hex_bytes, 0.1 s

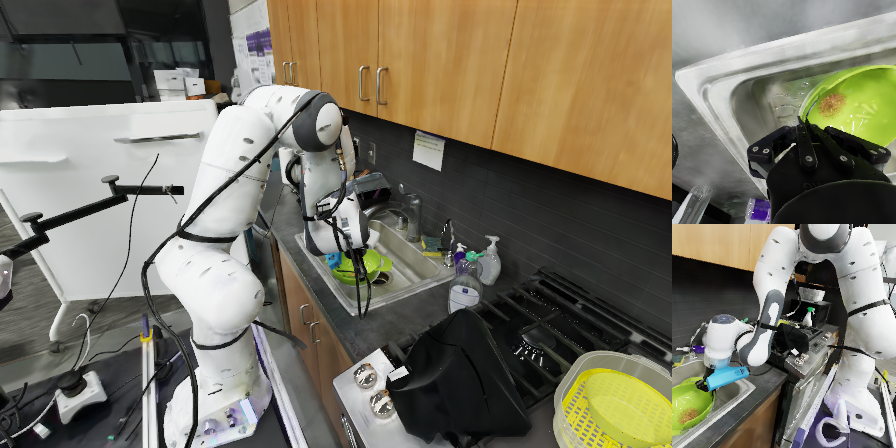R 58 705 902, 16 98 11, -22 -8 97, 4. Camera 834, -2 48 88, 100 5 0

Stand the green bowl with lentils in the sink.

820827870800800800FFB
